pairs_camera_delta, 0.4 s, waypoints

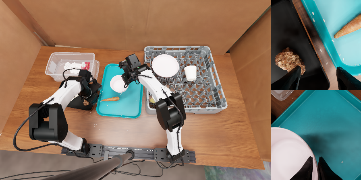R -65 -76 846, -45 8 89, 73 -54 42, 7. L -277 61 846, 2 40 92, 85 48 -23, 51. Camera 872, 1 -40 -92

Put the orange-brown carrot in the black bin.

R: position x=+61 y=-9 z=-51 rotation rx=+2.1 ry=-3.6 rz=-0.8 grip=-7 | L: position x=+50 y=-21 z=-16 rotation rx=+2.2 ry=+8.9 rz=+20.7 grip=+1
